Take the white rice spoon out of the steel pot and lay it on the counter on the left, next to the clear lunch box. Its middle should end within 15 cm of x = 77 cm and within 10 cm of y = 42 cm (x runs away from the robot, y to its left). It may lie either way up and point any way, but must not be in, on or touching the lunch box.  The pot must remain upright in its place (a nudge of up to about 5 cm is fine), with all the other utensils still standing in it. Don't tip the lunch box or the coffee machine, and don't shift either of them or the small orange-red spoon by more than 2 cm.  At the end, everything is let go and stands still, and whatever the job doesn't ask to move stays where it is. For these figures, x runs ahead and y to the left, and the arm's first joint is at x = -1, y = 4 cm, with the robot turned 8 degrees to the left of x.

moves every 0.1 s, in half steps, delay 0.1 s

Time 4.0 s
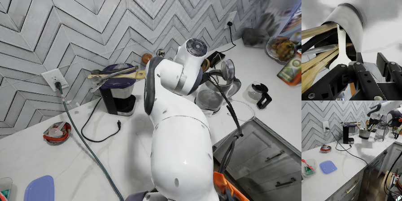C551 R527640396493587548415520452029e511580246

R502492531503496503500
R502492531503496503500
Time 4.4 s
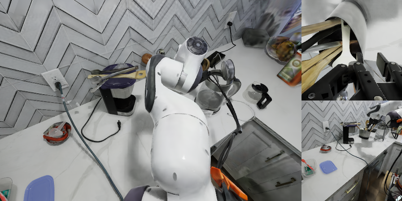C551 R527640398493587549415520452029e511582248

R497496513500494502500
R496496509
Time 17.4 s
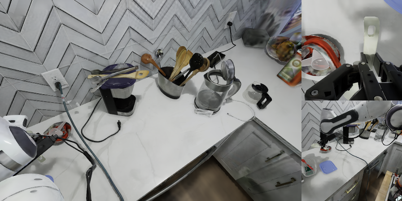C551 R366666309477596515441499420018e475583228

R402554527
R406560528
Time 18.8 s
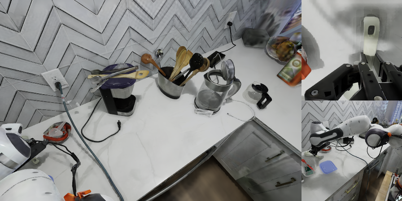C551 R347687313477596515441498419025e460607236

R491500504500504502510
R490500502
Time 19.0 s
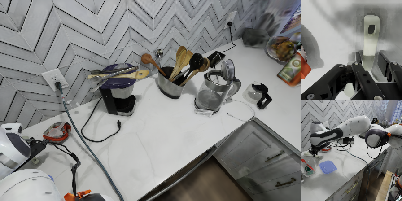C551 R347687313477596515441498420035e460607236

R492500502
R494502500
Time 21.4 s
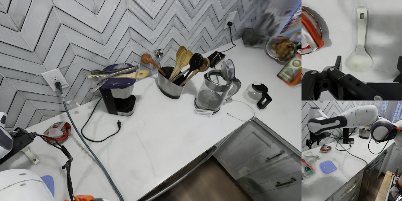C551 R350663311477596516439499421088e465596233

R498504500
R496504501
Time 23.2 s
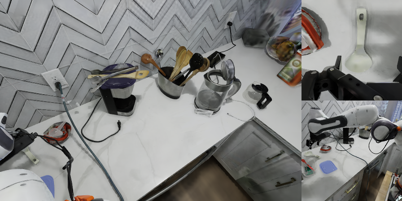C551 R350663311477596516439498421088e465596232

done
